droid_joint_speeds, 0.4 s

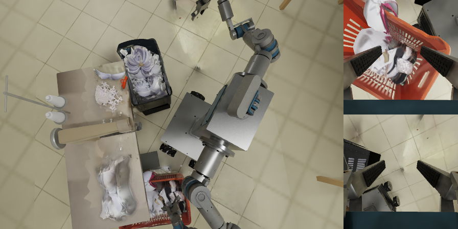R joints 132 -52 -69 -57 14 98 -12, 483 -716 77, 19 -9 -98, -42 -91 0, 79. L joints -13 -65 64 -105 -86 31 79, 1 613 -104, 34 -16 -93, -43 -90 -1, 91. Torso joints 29. Base. Camera 173 253 1394, 8 -14 -99, -87 -48 0

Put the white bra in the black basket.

[0.00, 0.00, 0.00, 0.00, 0.00, 0.00, 0.00, 0.14, 0.00, 0.00, 0.00, 0.00, 0.00, 0.00, 0.00, 0.00, 0.000, -0.017, 0.003, 0.094]
